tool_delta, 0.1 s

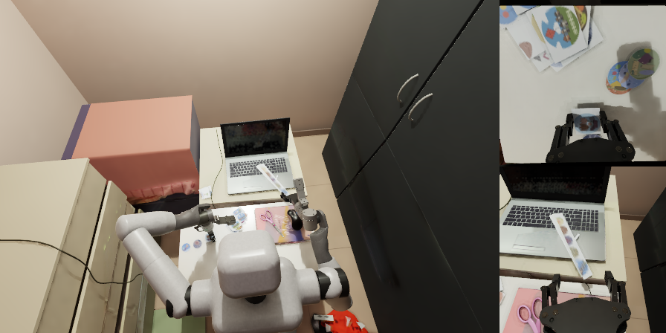R 181 1143 583, -19 57 80, 97 -1 24, 72. L -224 1290 410, 0 100 0, 33 0 -94, 44. Camera 1322, -2 84 54, 100 2 0

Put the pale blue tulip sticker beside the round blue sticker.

L492504507499500502495
